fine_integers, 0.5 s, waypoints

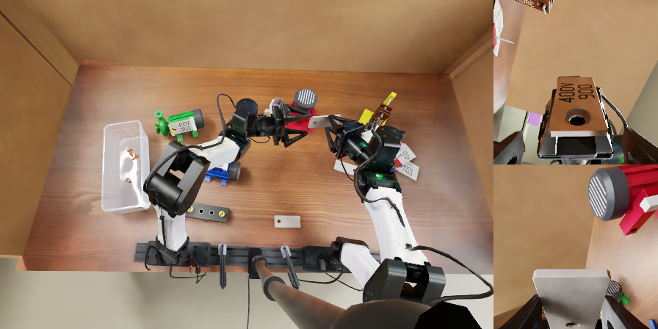R 361 -198 245, 83 46 -31, -34 -2 -94, 40. L 360 -125 239, 11 -99 -3, 35 2 94, 63. Camera -37 23 930, 36 2 -93, 4 -100 -1
36122,-19840,24543,-15926,10984,-6228,3960,35980,-12520,23919,15550,3743,-1907,6270

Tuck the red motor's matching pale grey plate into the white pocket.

36097,-19837,24631,-15928,10962,-6269,2934,36606,-15062,24334,15471,3850,-1770,6358
